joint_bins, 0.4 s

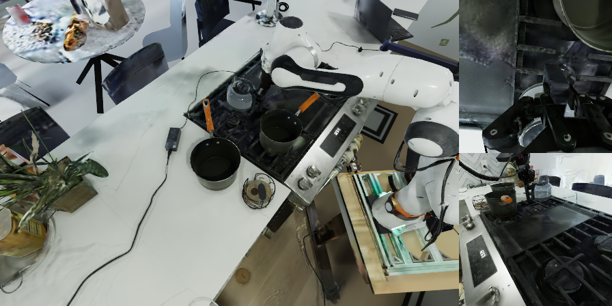R joints -10 23 -35 -87 17 116 -13, 558 -435 157, 15 -8 -99, 57 82 2, 26. Camera 724 268 893, -2 -51 -86, -100 5 0

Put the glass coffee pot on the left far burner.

131 139 130 141 130 126 153 0
